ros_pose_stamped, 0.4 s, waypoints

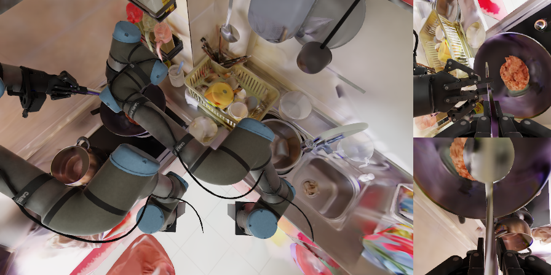R 484 406 363, -25 48 -84, -89 -46 1, 20. L 451 467 453, 27 -54 -80, -36 71 -60, 8. Camera 96 -1 1095, 29 1 -96, 4 -100 0
right_pose: {position: {x: 0.4835, y: 0.4061, z: 0.3628}, orientation: {x: -0.819, y: 0.500, z: 0.241, w: 0.142}}
right_gripper: {position: 0.0199}
left_pose: {position: {x: 0.4514, y: 0.4674, z: 0.4530}, orientation: {x: -0.218, y: 0.923, z: -0.308, w: 0.072}}
left_gripper: {position: 0.0078}

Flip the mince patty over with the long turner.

right_pose: {position: {x: 0.4836, y: 0.4060, z: 0.3626}, orientation: {x: -0.819, y: 0.501, z: 0.241, w: 0.142}}
right_gripper: {position: 0.0043}
left_gripper: {position: 0.0000}
